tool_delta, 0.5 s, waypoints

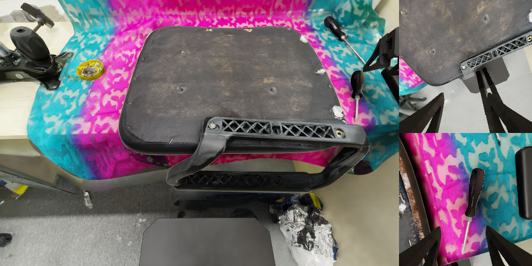R 438 295 352, 6 94 34, 97 2 -23, 56. L 72 79 269, -1 100 0, 86 1 -51, 55. Base. Camera 400, -1 86 51, 100 1 0

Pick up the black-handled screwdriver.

R509508510495496512494 L500500500500500500501 B500500500
